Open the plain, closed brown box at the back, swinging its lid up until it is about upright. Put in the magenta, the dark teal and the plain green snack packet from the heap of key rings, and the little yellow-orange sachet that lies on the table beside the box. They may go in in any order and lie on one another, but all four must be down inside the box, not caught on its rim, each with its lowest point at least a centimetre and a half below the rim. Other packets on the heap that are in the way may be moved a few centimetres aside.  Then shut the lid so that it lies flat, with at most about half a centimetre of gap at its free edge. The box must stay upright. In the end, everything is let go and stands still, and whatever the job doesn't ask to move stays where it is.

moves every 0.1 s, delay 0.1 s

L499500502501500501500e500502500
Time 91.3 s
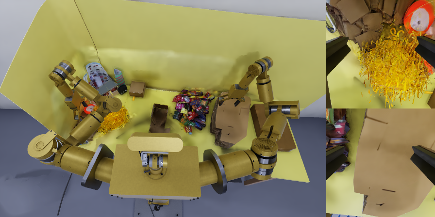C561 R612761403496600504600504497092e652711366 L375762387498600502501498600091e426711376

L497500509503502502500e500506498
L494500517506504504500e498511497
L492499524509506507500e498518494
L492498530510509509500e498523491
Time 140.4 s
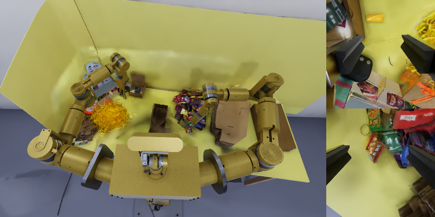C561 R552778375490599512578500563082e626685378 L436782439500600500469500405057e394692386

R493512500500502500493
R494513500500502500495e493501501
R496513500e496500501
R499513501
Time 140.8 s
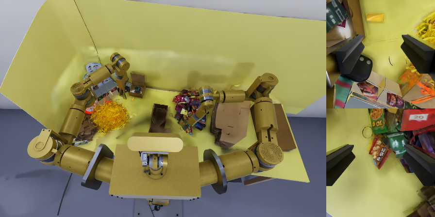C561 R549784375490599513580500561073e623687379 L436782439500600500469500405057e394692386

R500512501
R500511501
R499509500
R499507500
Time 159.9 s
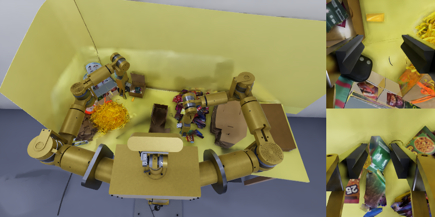C561 R539797370499600509503491600035e602687380 L436782439500600500469500405057e394692386

hold
hold
hold
hold
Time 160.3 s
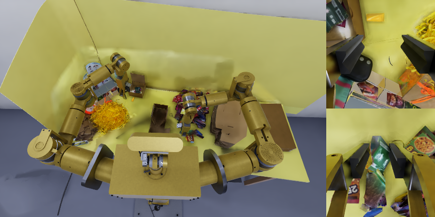C561 R539797370499600509503491600031e602687380 L436782439500600500469500405057e394692386

hold
R501500500500500500494
R500499500500500500494
R500499500500500500493
R500499500500500500494
R500498500500500500495
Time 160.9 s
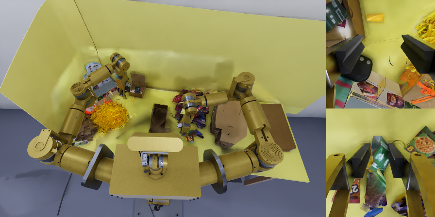C561 R539797370499600509503491600028e602687380 L436782439500600500469500405057e394692386

R500498500
R501498501
R501498501
R500495500
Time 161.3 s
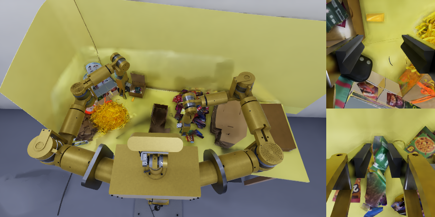C561 R539797370499600509503491600024e602686380 L436782439500600500469500405057e394692386

R500491500
R500489500
R499488501
R499493501
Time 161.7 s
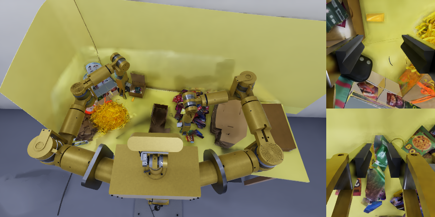C561 R539793370500600509502491600023e602684380 L436782439500600500469500405057e394692386

R500498501
hold
hold
R500500501499507500505
R501500502499514500505
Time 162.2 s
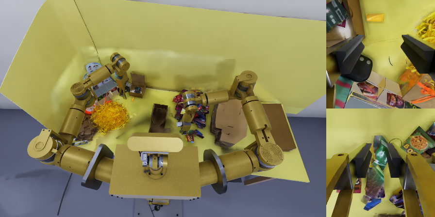C561 R539792370500600509505491599024e602684380 L436782439500600500469500405057e394692386

R500501502499515500511
R500501501498515500508
R501501501498516500512
R501500501499517500508
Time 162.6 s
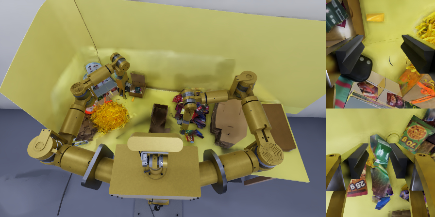C561 R540792371501600507528493596035e602684380 L436782439500600500469500405057e394692386

R500500501499516501512
R500501502498516501508
R501501502498516500511
R501501501499516500508
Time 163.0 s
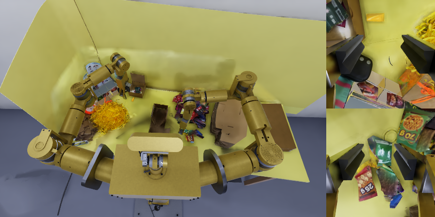C561 R540792372502600504551495586048e602685380 L436782439500600500469500405057e394692386

R500501501499515500511
R500500501498513500507
R500500501499507500500
hold
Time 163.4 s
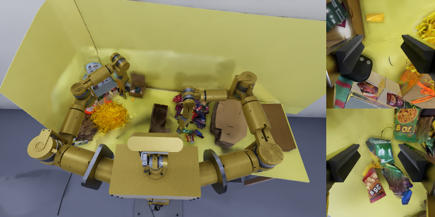C561 R540792372502600502568497574059e602686380 L436782439500600500469500405057e394692386

hold
hold
R503504499500493501500
R506508497500486501500
R506506498500492500500
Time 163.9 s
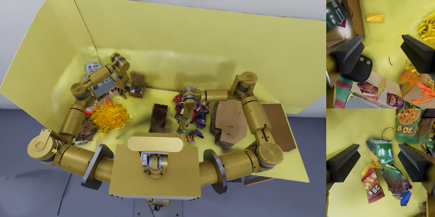C561 R540793372501600502563498578059e604686380 L436782439500600500469500405057e394692386

R504505499499493500500
R504507499499489501500
R503508499500494501500
R502507499
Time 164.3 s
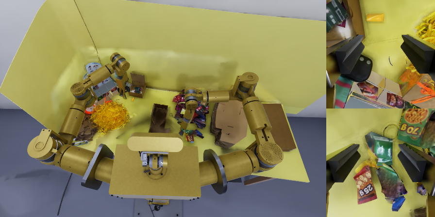C561 R542796371500600501552499586059e606688380 L436782439500600500469500405057e394692386

R501507500
R501507500
R500505499500500499494
R500503500500500499494
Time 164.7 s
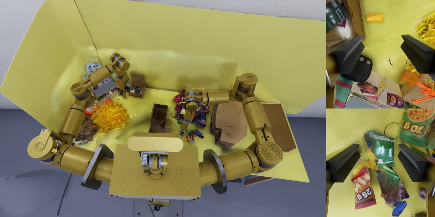C561 R542799371500600501551499586059e606690380 L436782439500600500469500405057e394692386

R500501500500500500489
R500500500500500500490
R500500500500500500493
hold
